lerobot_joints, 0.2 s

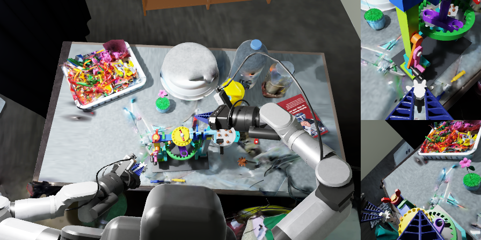R joints -93 -71 98 -86 3 -37 25, 481 -68 369, 26 86 -44, 78 -46 -43, 0. L joints -21 80 -62 -138 -11 34 17, 320 142 204, 63 -48 -61, -60 -80 2, 15. Camera 39 -12 1326, 40 0 -91, 5 -100 2
{"right_j1.pos": -92.9, "right_j2.pos": -71.2, "right_j3.pos": 97.7, "right_j4.pos": -86.4, "right_j5.pos": 2.6, "right_j6.pos": -37.2, "right_j7.pos": 25.3, "right_grip.pos": 0, "left_j1.pos": -21.2, "left_j2.pos": 79.6, "left_j3.pos": -62.1, "left_j4.pos": -137.5, "left_j5.pos": -11.2, "left_j6.pos": 34.3, "left_j7.pos": 17.1, "left_grip.pos": 14}

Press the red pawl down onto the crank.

{"right_j1.pos": -92.7, "right_j2.pos": -74.6, "right_j3.pos": 98.0, "right_j4.pos": -92.4, "right_j5.pos": 2.8, "right_j6.pos": -34.9, "right_j7.pos": 24.7, "right_grip.pos": 0, "left_j1.pos": -21.2, "left_j2.pos": 79.6, "left_j3.pos": -62.1, "left_j4.pos": -137.6, "left_j5.pos": -11.1, "left_j6.pos": 34.3, "left_j7.pos": 17.1, "left_grip.pos": 0}
